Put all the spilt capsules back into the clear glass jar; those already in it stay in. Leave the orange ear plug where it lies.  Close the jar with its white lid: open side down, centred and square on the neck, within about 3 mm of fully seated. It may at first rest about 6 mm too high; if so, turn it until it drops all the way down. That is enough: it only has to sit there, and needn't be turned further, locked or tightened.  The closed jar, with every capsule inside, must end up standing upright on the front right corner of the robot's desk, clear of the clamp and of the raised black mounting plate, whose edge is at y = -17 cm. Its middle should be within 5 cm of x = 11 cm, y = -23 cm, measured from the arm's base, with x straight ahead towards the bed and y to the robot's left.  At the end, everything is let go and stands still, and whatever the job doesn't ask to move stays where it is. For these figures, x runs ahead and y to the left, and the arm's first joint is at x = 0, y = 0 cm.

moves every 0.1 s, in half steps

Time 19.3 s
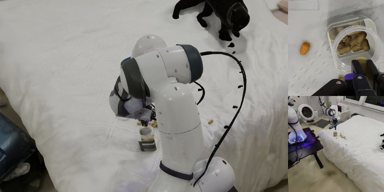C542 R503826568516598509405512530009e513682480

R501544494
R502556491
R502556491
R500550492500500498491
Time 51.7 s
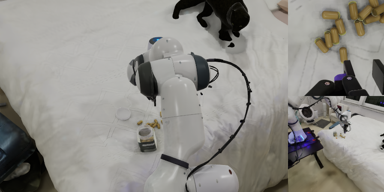C542 R519836609503600504400503498027e523709505

R508538543493482504500
R507534537493484504500
R506528532493486504500
R502520524494486501500
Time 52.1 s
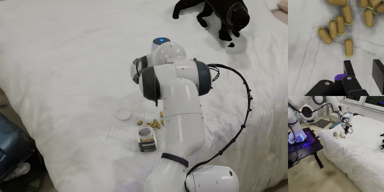C542 R520842614501600503400501493027e526717509

R501516520494488501500
R499514515494488501500
R501512512494490501500
R501512512494490501500
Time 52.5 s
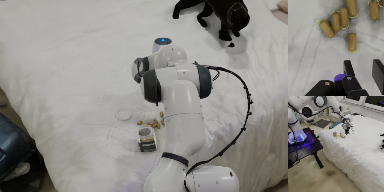C542 R521844616500600502400500491027e526721511

R503512512494490501500
R500510510496490501500
R499506504496490499500
R496502501496492499500
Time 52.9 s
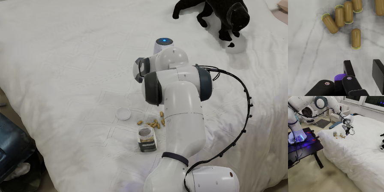C542 R522845618500600502401500489027e527724512

R495500497496492499500
R497498497496492499500
R497498495496494499500
R497498497496494499500
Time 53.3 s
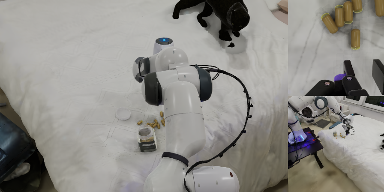C542 R521845618499600501401500487027e527725512

hold
hold
hold
hold
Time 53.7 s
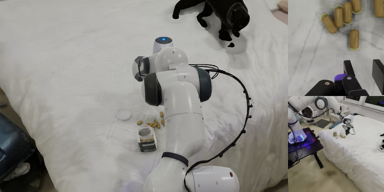C542 R521845618499600500401499486027e527726512

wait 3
R504498499
R504510493
R505520486
R504534483
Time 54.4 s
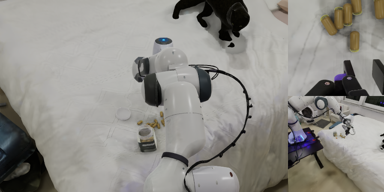C542 R521846618500600499401499486027e527726512

R503544479502498500500
R504544481
R503542485
R502526491
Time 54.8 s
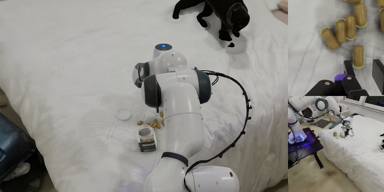C542 R521853615500600498401499485027e527728513

R501514496
R501504498
hold
hold
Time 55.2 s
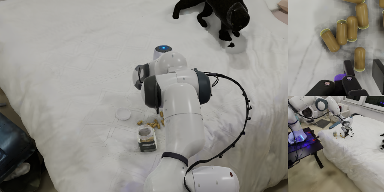C542 R521854615500600499401500485027e527729513

R501500496
R501498494
R501496494
R500502492
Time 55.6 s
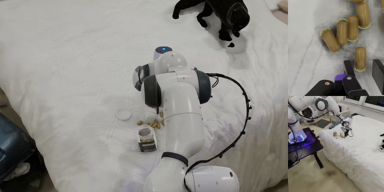C542 R521855615500600501401500485027e527728513

R500510490
R500516490
R500520490
R501522487
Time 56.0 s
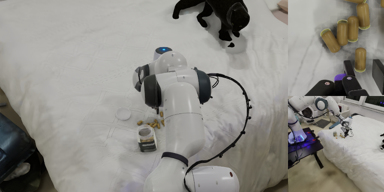C542 R521855615500600501401500485027e527728513

R501526487
R501526487496500499473
R501526487496500499473
R497526488496500501477
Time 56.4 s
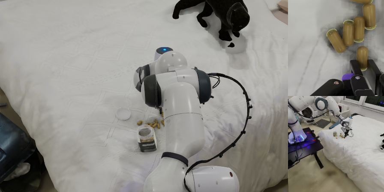C542 R523855615501600502401501485011e527728513

R488526486496500501488
R485524487496498501492
R485524487496498501491
R486506491496500501491
R485488495
R483448490498504500491
R480408486498510499492
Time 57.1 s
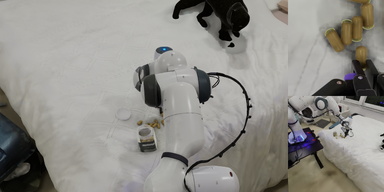C542 R522853615500600502401501485008e526725512

R483370471501520496491
R485346454502528493491
R477352419502534491491
R468368391502538489491
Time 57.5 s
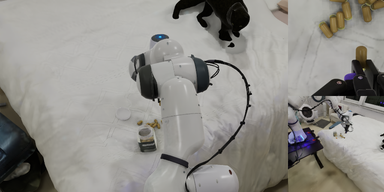C542 R519833612504600505400504496008e523710506

R462412377504534489491
R462450375504530491491
R467476378504526491491
R481488410502518491491
